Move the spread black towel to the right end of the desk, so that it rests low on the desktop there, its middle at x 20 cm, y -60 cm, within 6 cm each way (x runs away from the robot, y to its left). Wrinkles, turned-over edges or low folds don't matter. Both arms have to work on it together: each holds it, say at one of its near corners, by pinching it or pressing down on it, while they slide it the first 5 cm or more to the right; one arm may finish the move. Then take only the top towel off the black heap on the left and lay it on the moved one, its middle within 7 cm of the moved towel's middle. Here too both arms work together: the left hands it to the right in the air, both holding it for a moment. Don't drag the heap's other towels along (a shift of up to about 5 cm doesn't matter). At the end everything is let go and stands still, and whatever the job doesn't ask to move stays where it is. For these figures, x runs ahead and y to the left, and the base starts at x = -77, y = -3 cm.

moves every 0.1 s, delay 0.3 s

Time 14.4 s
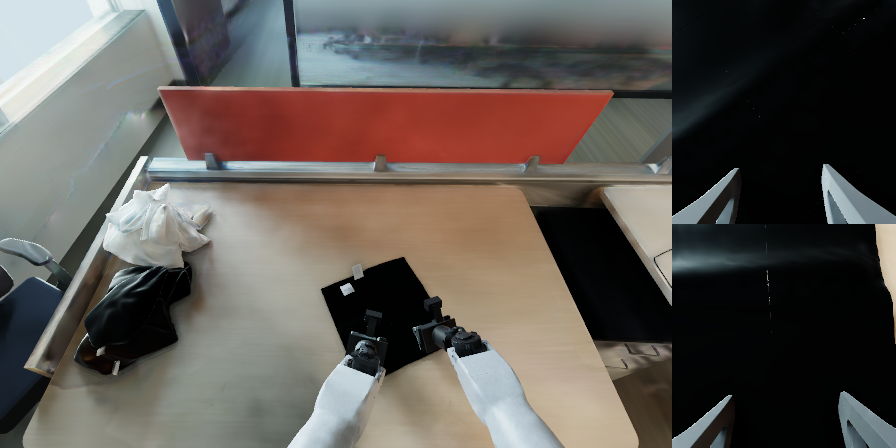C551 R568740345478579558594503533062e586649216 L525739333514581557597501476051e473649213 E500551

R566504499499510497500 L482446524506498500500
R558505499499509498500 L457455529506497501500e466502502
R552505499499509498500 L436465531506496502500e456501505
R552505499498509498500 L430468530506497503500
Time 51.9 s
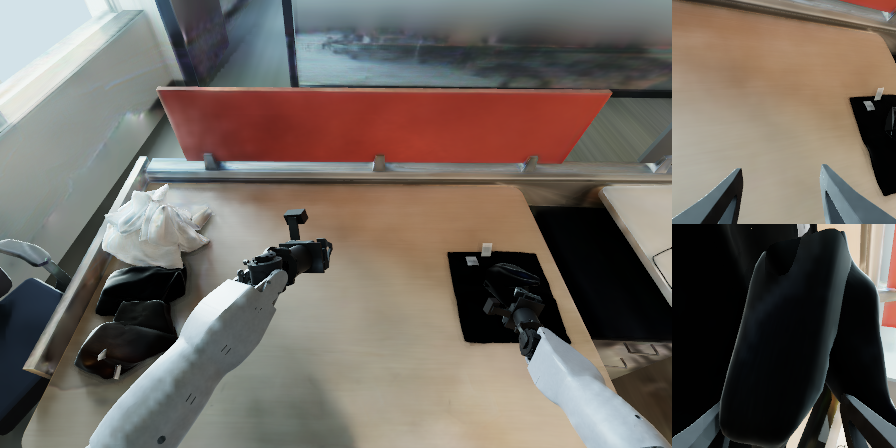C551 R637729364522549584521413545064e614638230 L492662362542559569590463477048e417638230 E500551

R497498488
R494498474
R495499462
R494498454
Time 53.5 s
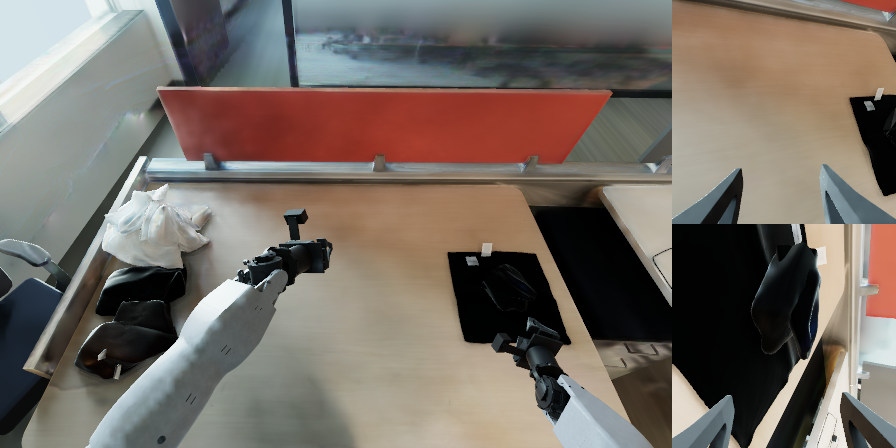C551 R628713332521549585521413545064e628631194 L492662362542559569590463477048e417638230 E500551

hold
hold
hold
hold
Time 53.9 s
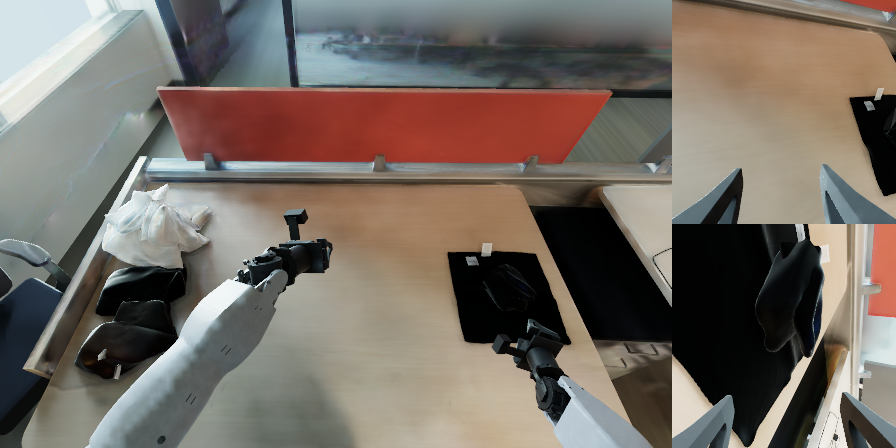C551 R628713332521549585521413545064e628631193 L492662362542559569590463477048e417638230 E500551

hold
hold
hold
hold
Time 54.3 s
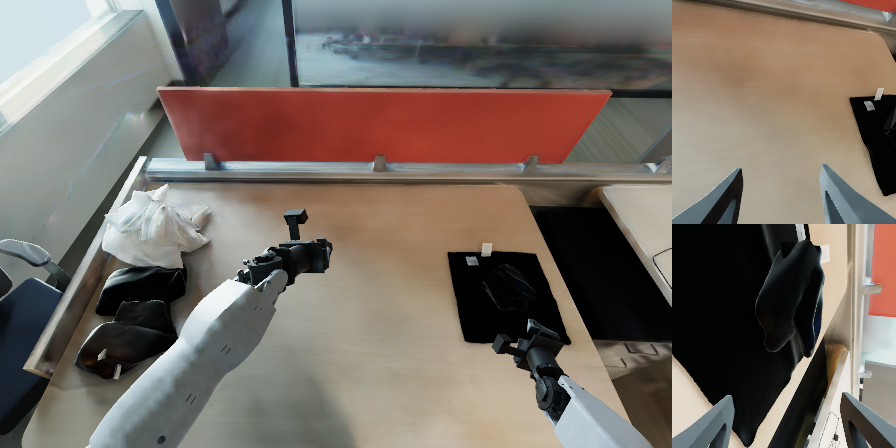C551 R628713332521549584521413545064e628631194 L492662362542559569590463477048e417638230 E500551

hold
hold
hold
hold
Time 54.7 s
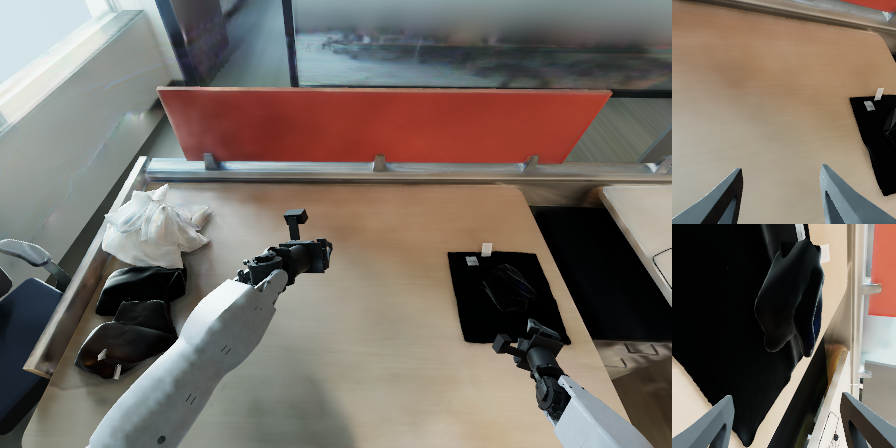C551 R628713332521549584521413545064e628631194 L492662362542559569590463477048e417638230 E500551

done
